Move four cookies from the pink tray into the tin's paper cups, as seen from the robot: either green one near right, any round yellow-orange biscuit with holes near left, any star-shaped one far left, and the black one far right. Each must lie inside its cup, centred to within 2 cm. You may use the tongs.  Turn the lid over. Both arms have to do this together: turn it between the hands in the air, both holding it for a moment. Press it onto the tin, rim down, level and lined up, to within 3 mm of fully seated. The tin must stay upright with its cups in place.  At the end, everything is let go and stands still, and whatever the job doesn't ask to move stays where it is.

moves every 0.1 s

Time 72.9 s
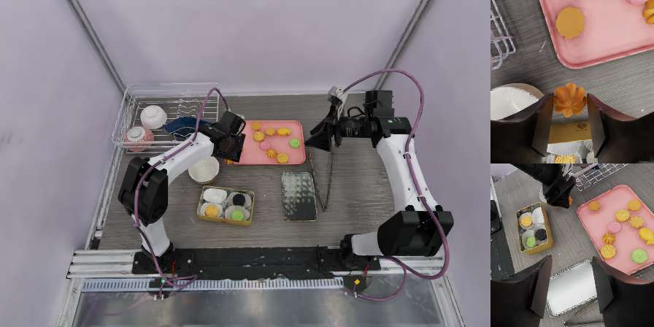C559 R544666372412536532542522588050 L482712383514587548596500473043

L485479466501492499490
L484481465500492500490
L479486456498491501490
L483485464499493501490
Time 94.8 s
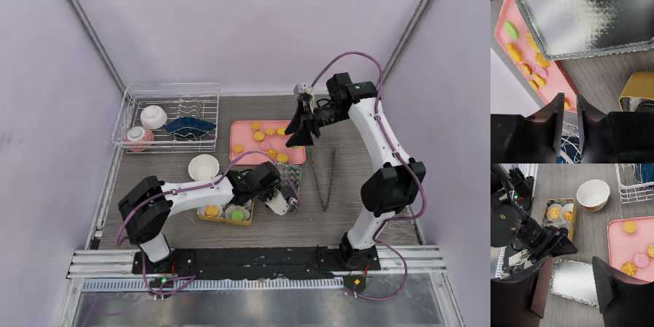C559 R527666371407536492500522598050 L514714359542580542451559436018

L521525466468492496505
L520524465468491497500
L518522464468490498505
L517521462468490499500
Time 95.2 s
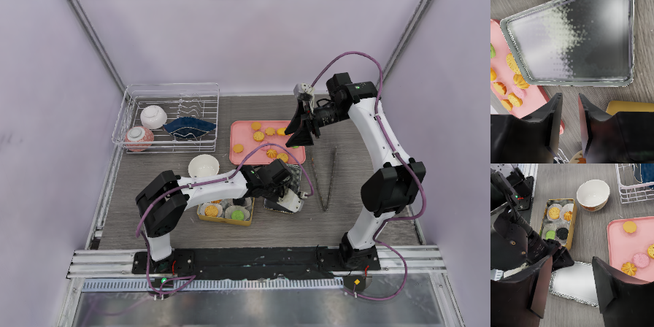C559 R527666371407536492500522598050 L521719354543587526460544419022

L514520461468489500505
L512518461470490501500
L507515465475492501500
L504512467477494502500
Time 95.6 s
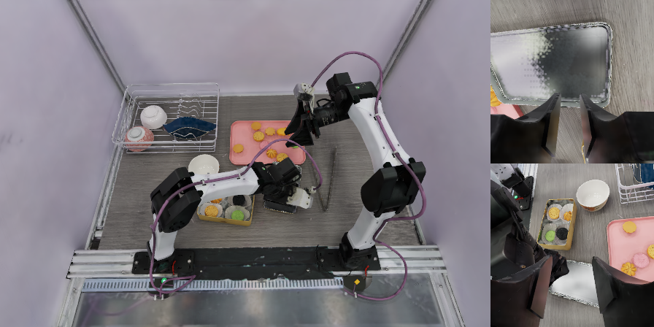C559 R527666371407536492500522598050 L526724348542590512470526408026

L503509469479495502500
L504507472481495502500
L503507473483496502500
L501506475485497503500
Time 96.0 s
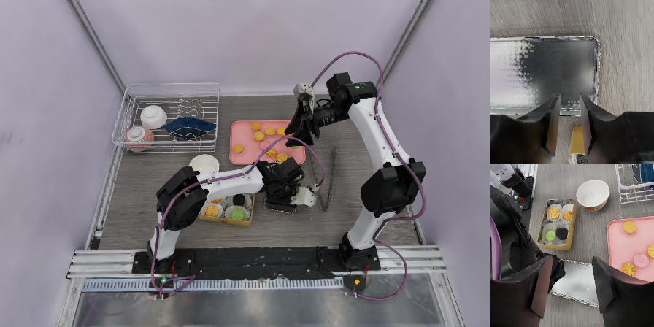C559 R527666371407536492500522598050 L528725345541591504476515404026

L500506475485498503505
L501505476485498503505
L501505476485498503500
L499504478487499502500
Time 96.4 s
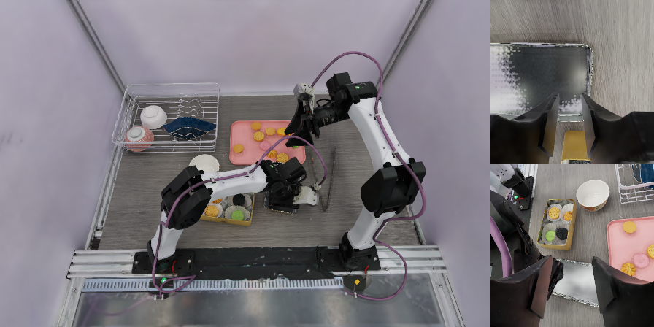C559 R527666371407536492500522598050 L530726343540592499480508402030

L497503480489500502500
L496502481491501502500
L496501483492501502500
L496501484493502502500
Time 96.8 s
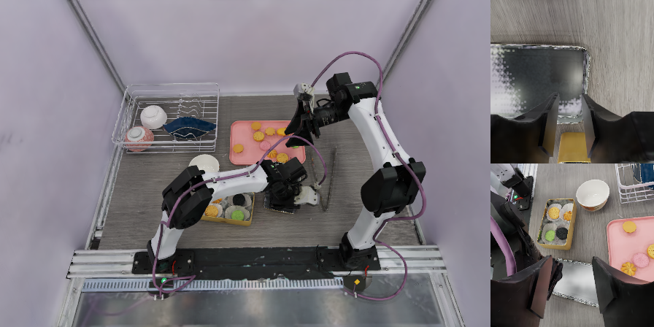C559 R527666371407536492500522598050 L530727342540592497481505402030

L496501484493502502500
L497501486494502502500
L498500490496501501500
L499500495
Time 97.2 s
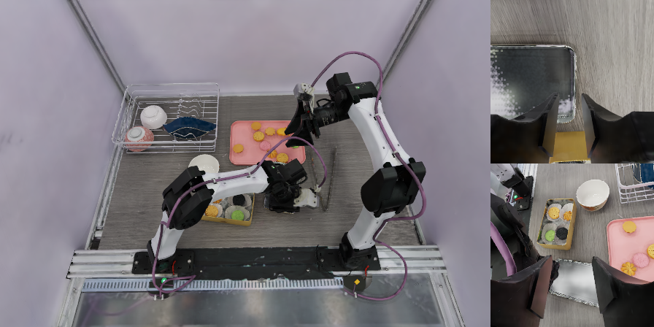C559 R527666371407536492500522598050 L529727338538592491479499402030

hold
hold
hold
hold
R499495502499504501500 L499503500503501499500
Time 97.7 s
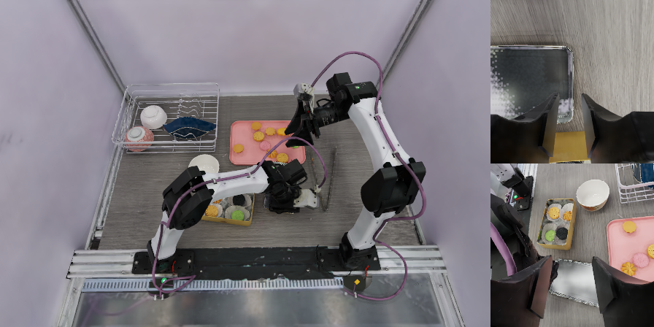C559 R527666371407536492500522598050 L529727338538592491479499402030

R498490504497508502500 L499505499505501499500
R498484506495513504500 L498507498506502498500
R497481506493517504500 L497508498508502498500
R497479509491520505500 L498510501508501497500
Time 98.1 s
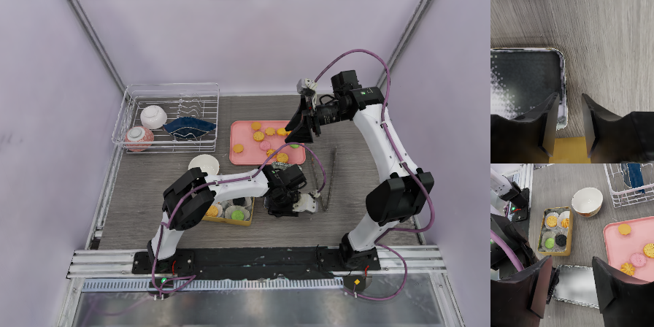C559 R527660371406533502510524597050 L528731335537592490478499403030

R496478514490521506500 L500508506508500496500
R495478517489522506500 L502506508507500496500
R495480519489522506500 L502508509507500497500
R495485517490519505500 L499508507506500498500
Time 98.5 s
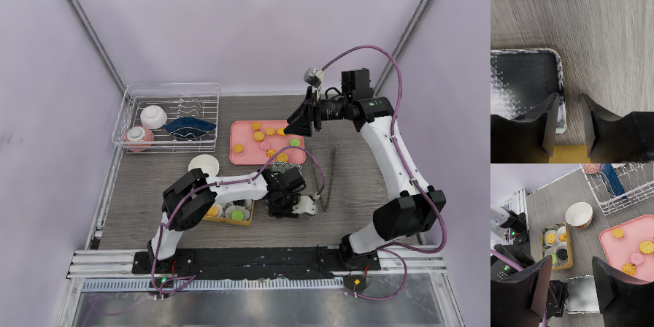C559 R526652374406529518527531591050 L529733336540591493477502403030

R495489515491516504500 L496508506505500499500
R496495511494511503500 L494509504504500501500
R497501509495507502500 L492509503504500502500
R498506507497504501500 L491509503503500502500
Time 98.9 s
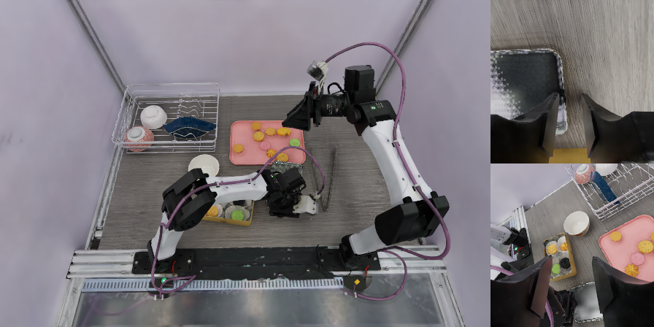C559 R526648376407526526535537586050 L530733336542590494478504403030

R498507505498503500500 L491509503503500502500
R498508504 L491508502503500503500
R498508503 L491508502502500503500
R498506503 L491508502502500504470
